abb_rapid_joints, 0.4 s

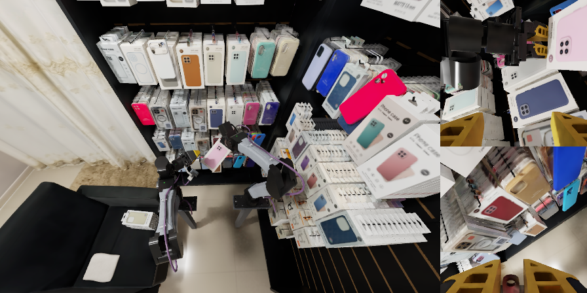R joints 32 72 58 -40 20 65, 307 -87 492, 65 0 -76, -49 -76 -42, 13. L joints 10 18 10 16 69 108, 179 85 550, 52 -85 5, 39 19 -90, 48. Camera -256 -7 1181, 61 -3 -80, -4 -100 2
T_ROB_R: MoveAbsJ [31.7,71.7,58.0,-39.8,20.1,65.1], vmax, fine, tool0;
T_ROB_R: g_MoveTo 12.7;
T_ROB_L: MoveAbsJ [9.7,18.1,9.8,15.9,68.6,108.3], vmax, fine, tool0;
T_ROB_L: g_MoveTo 47.7;

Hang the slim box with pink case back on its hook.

T_ROB_R: MoveAbsJ [41.3,74.7,37.3,8.1,42.5,42.2], vmax, fine, tool0;
T_ROB_R: g_MoveTo 0.0;
T_ROB_L: MoveAbsJ [9.8,18.2,10.0,14.7,68.4,108.6], vmax, fine, tool0;
T_ROB_L: g_MoveTo 47.8;
